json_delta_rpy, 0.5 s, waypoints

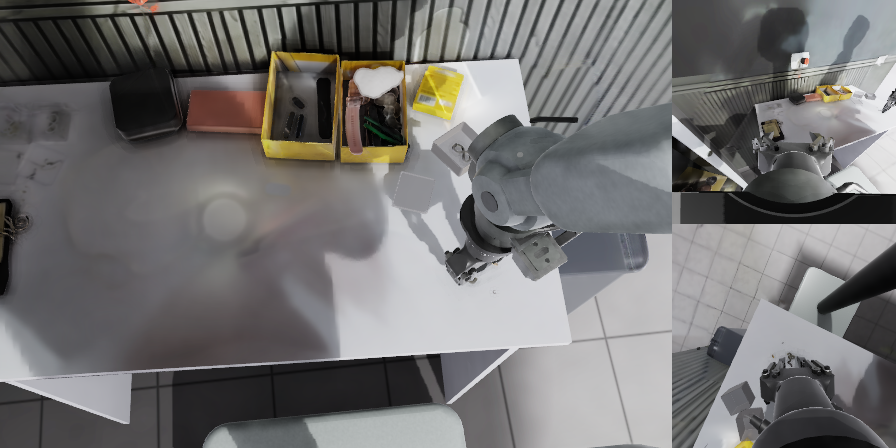R 377 -199 12, 1 0 -100, -47 88 -1, 30. L 297 449 200, 75 -32 -58, -38 -93 2, 89. Camera 112 4 915, 36 -3 -93, -9 -100 0

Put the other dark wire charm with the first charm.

{"right": {"position": {"x": -0.7, "y": -0.5, "z": -1.1}, "rotation": {"roll": -0.1, "pitch": 0.2, "yaw": 0.0}, "grip": 0.18}}
